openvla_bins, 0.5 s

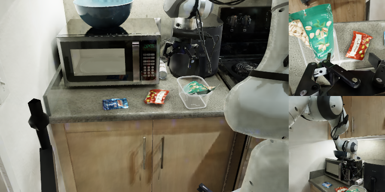R 149 -127 1137, -9 91 40, -100 -8 -4, 88. Camera 651, 0 -86 -51

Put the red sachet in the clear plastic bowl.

79 150 139 136 150 131 254
